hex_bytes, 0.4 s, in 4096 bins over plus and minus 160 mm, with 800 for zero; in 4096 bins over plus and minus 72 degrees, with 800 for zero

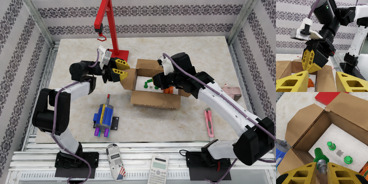R 69 727 475, -58 67 47, 78 31 54, 12. L -59 643 461, 99 -6 -15, -15 -11 -98, 31. Camera 956, -2 87 49, 100 2 0

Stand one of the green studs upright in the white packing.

7FC7967898C58CF96AFFF7F97F98037F98027F6AC1
